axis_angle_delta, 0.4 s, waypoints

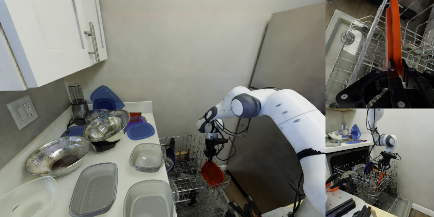R 539 -23 -223, -43 13 -89, -27 92 27, 12. Camera -89 531 551, 87 -25 -42, -27 -96 1

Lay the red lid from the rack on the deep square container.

position: 0.0 -0.5 1.7; gripper: 0.1
